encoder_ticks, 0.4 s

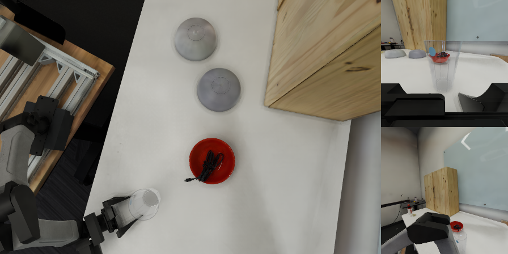R joints -52 147 74 -8 -87 -81, 369 -202 15, 79 61 -5, 61 -80 1, 73. Camera 527 -3 916, -4 14 -99, 97 23 0
1454,3721,2894,1958,1056,1127,73

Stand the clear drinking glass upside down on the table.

1497,3734,2911,1958,1056,1132,74
